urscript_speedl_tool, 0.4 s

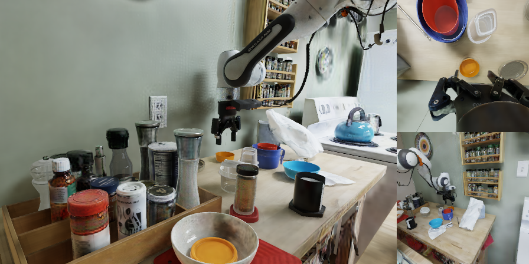R 117 216 922, 2 100 0, -72 1 -69, 88. Camera 292, 1 19 98, 100 -3 0

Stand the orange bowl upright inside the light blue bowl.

speedl(in_tool([0.001, 0.001, -0.001, 0.00, 0.00, 0.00]), a=5)
rq_move(0)
